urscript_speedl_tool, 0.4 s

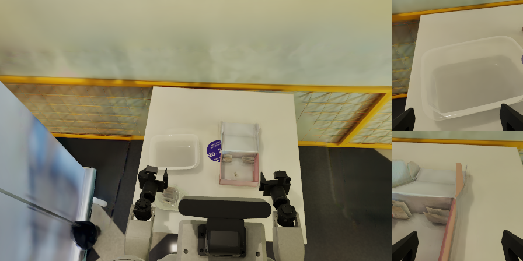R 297 1203 422, -7 39 92, 100 3 7, 75. L -187 1208 445, 14 40 91, 98 6 -18, 75. Camera 1391, -1 89 46, 100 2 0

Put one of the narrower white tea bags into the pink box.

speedl(in_tool([0.026, 0.021, 0.020, 0.35, -0.11, -0.23]), a=5) # right
rq_move(75) # right
speedl(in_tool([-0.024, 0.023, -0.018, -0.50, -0.21, 0.46]), a=5) # left
rq_move(79) # left
